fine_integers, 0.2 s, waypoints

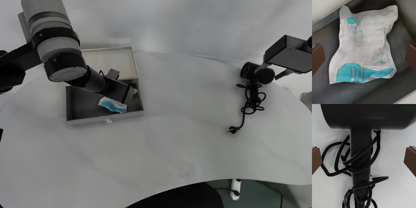R 477 -308 109, 15 -7 -99, -38 -92 1, 74. L 449 257 87, 38 -20 -90, -47 -88 0, 74. Camera 165 241 570, 43 -20 -88, -15 -98 14
47703,-30759,10918,30328,-6060,2539,7400,44906,25746,8711,28811,-7152,6469,7400

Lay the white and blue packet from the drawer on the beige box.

47782,-30957,9477,30154,-6710,2523,7400,45223,25634,7795,28769,-7264,6453,7400
